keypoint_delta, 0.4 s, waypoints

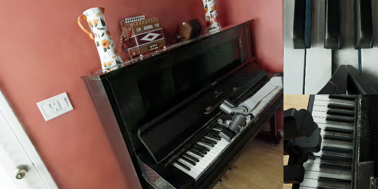R 336 617 761, -27 88 38, 82 1 57, 0. Camera 627, -9 30 95, 96 28 0

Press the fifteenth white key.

R499506500500500499500500499
